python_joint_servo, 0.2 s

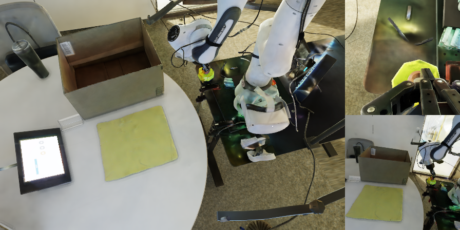R joints -17 -4 -11 -161 -24 126 -17, 173 -165 156, -56 -7 -83, -13 99 1, 2. Camera 508 537 1062, -9 -45 -89, -98 20 0
arm.servo_j([-0.300, -0.072, -0.188, -2.814, -0.420, 2.193, -0.289])
arm.gripper.move(0.002)

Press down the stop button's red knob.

arm.servo_j([-0.285, -0.147, -0.165, -2.781, -0.379, 2.079, -0.309])
arm.gripper.move(0.040)
